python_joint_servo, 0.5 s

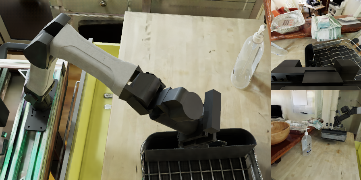R joints -23 110 95 -22 -18 -8, 501 -161 204, 81 -1 -59, -6 -100 -7, 37. Camera 357 -538 1001, -5 54 -84, 100 9 0
arm.servo_j([-0.397, 1.927, 1.651, -0.391, -0.309, -0.148])
arm.gripper.move(0.037)

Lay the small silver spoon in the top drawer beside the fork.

arm.servo_j([-0.364, 2.066, 1.741, -0.334, -0.263, 0.017])
arm.gripper.move(0.038)
